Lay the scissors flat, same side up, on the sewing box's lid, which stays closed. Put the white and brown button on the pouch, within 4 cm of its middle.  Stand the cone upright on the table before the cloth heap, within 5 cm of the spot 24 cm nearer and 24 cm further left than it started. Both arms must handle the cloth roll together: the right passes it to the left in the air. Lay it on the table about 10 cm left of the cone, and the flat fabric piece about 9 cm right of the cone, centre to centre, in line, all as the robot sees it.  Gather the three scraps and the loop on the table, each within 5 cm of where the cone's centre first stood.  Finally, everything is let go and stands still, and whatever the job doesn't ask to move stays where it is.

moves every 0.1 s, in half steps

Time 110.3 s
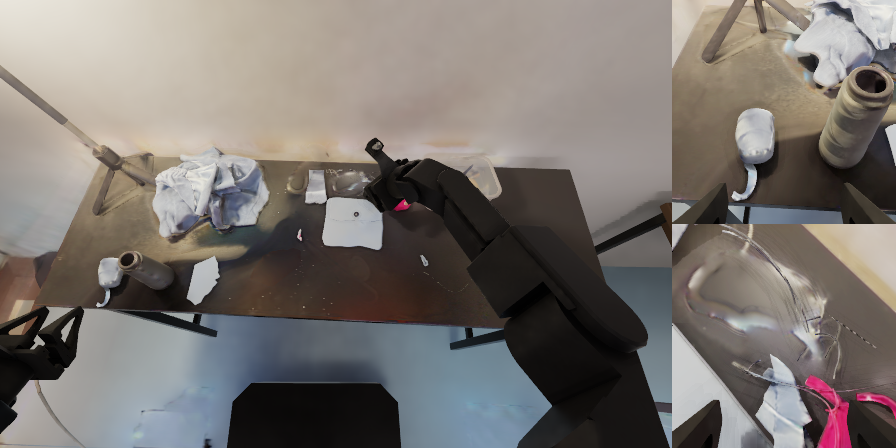C565 R518658348460582542573500568061e570591263 L386629273499550587600500501055e355603161

R497492486
R505496488502504502500
R517504487500510500500
R522510482498510500500
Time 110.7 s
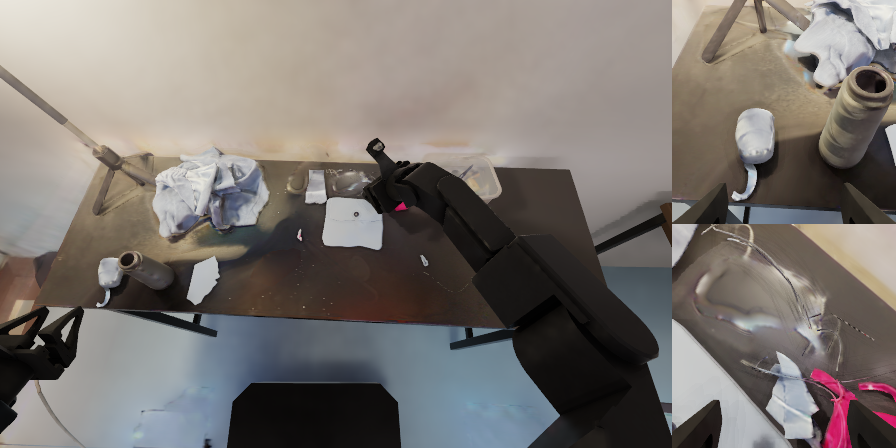C565 R519657346462581545576500565061e573593261 L386629273499550587600500501055e355603161

R518508481500510500500
R513504485500510500500
R509502487500506500500
R509504491
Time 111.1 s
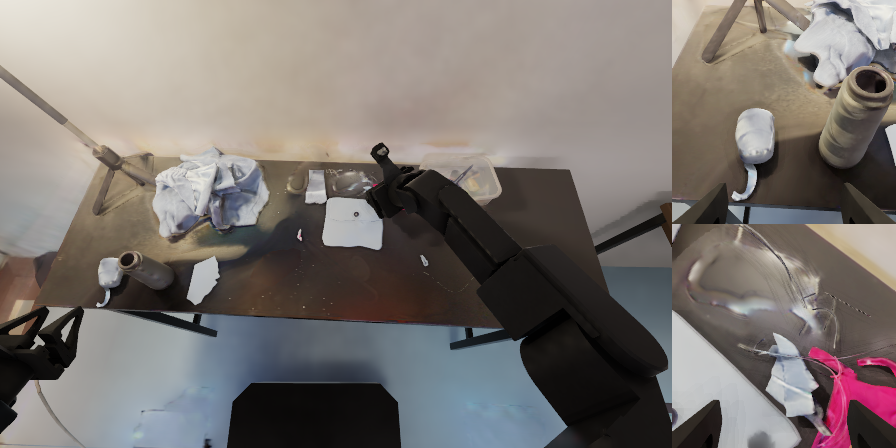C565 R520657344464581547580500561061e575594258 L386629273499550587600500501055e355603161

R508504495
R510506497
R510506497
R510506497
R510506497
R508504497
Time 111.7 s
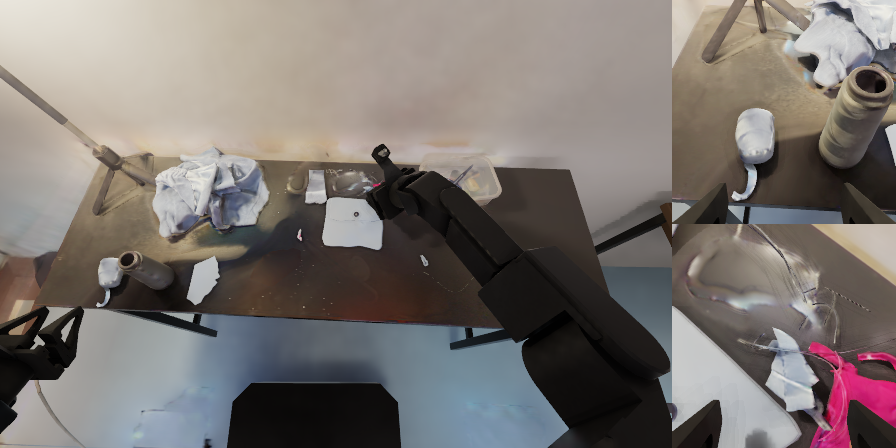C565 R521658343464581547580500560061e576594257 L386629273499550587600500501055e355603161

R504502498
hold
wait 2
R491502509500498500495
R485504517500496500495
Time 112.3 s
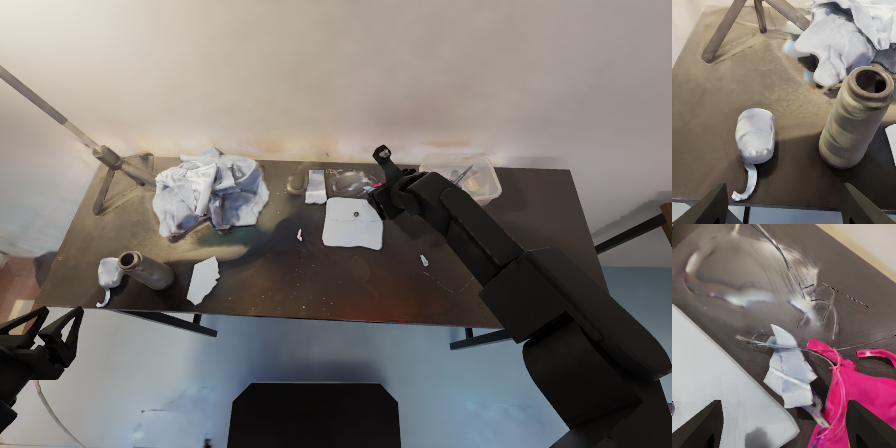C565 R521659343464581547580501560058e576594258 L386629273499550587600500501055e355603161

R486502519500498500495
R476498522500498500495
R474496522502496500495
R476500522502496500495
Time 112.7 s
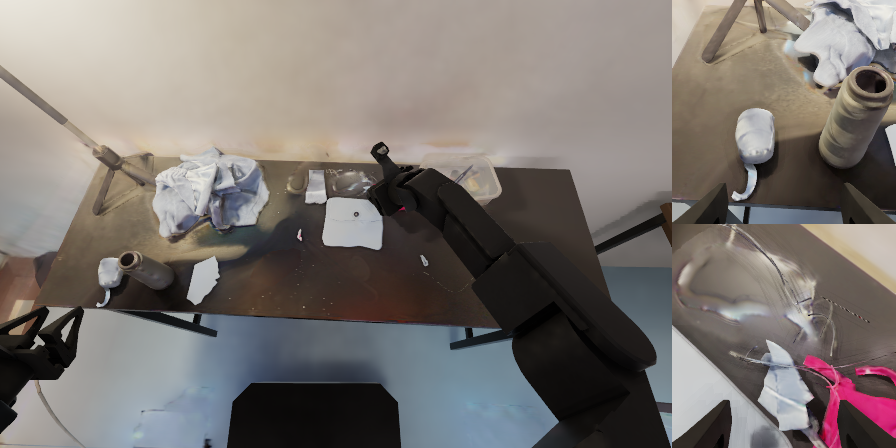C565 R520659346463581546579501561051e573594260 L386629273499550587600500501055e355603161

R483500515500496498495
R485506513500498498495
R483508513500498498495
R481510508500498498495
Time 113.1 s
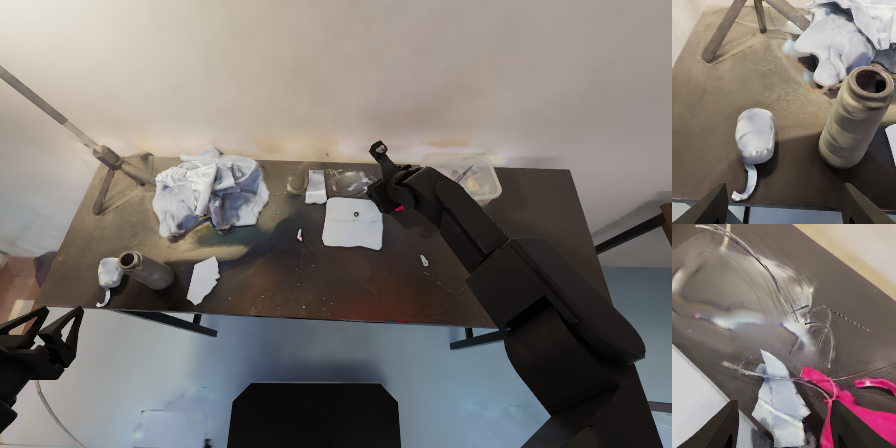C565 R519661348463581546579501561043e571595261 L386629273499550587600500501055e355603161

R481504508500496498495
R485500507500496498495
R487498507500498498495
R486496505502498498495
